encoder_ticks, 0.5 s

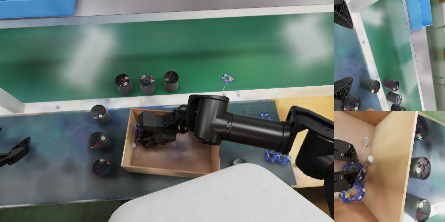R joints -56 -26 84 -97 -33 41 26, 369 104 33, 0 60 -80, 100 1 0, 15. L joints 13 17 46 -132 -19 56 -80, 371 463 218, 75 -26 -60, -35 -94 -2, 92. Camera 148 28 861, 38 -2 -93, -7 -100 0
1415,1757,3005,948,1671,2516,2349,15,2194,2236,2576,546,1837,2682,1139,92

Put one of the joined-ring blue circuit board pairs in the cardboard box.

1422,1764,3013,969,1679,2500,2354,9,2194,2236,2576,546,1837,2682,1139,92
